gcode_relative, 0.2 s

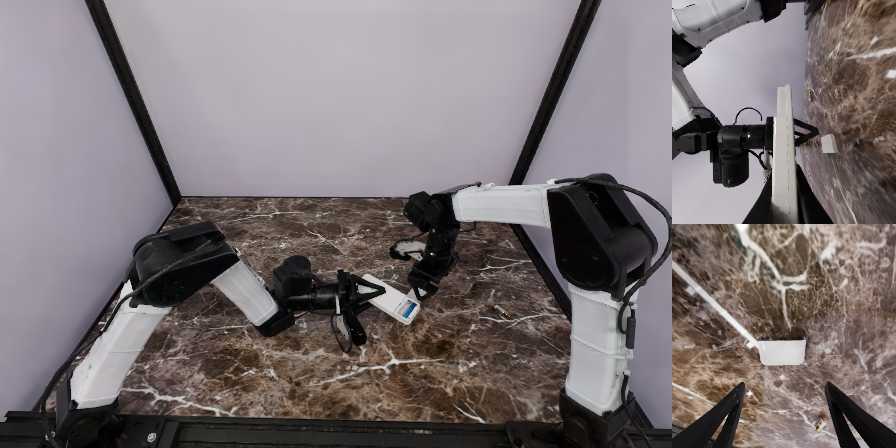R 321 -220 50, 1 -1 -100, 79 -61 1, 81. L 256 -93 101, 8 -100 0, 0 0 -100, 17. Camera -176 -18 657, 77 3 -64, 3 -100 -1

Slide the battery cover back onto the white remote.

T1 G91 G1 X2.2 Y4.1 Z-5.4 A0.0 B0.0 C0.0 S81.5
T2 G91 G1 X0.0 Y0.0 Z0.0 A0.0 B0.0 C0.0 S0.0
